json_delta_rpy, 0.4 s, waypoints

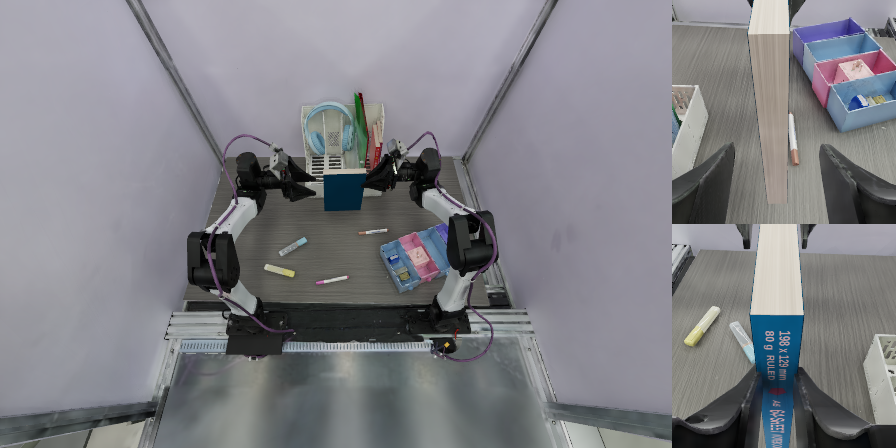R 385 -65 291, -5 100 3, 100 5 -2, 19. L 371 105 294, 4 -100 0, -100 -4 3, 50. Camera -167 10 966, 50 2 -86, 0 -100 -3

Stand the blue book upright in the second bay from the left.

{"right": {"position": {"x": -0.3, "y": 0.4, "z": 0.0}, "rotation": {"roll": 0.0, "pitch": 0.0, "yaw": 0.1}, "grip": 0.00}, "left": {"position": {"x": 5.6, "y": -50.9, "z": 3.8}, "rotation": {"roll": 0.0, "pitch": 0.5, "yaw": 0.1}, "grip": 0.51}}
